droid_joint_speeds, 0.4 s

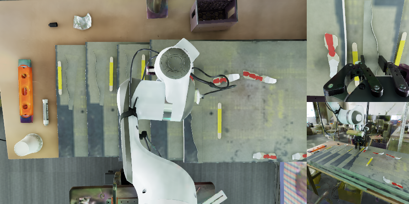R joints -4 31 0 -101 0 132 -6, 659 -46 103, -1 -1 -100, -3 100 -1, 38. Camera 614 9 1046, -6 -1 -100, 2 -100 1

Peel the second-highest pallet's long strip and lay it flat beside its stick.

[0.00, 0.00, 0.00, -0.01, 0.00, 0.01, 0.00, 1.00]
